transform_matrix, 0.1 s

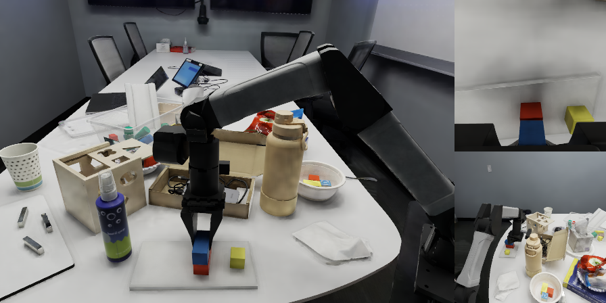R 380 239 60, -11 13 -99, -85 -53 2, 25. Camera 111 554 458, 51 -74 -44, -82 -58 3
matrix: 0.519 -0.848 -0.108 0.380 -0.838 -0.530 0.130 0.239 -0.168 0.023 -0.986 0.060; gripper: 0.025

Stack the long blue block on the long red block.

gripper: 0.048
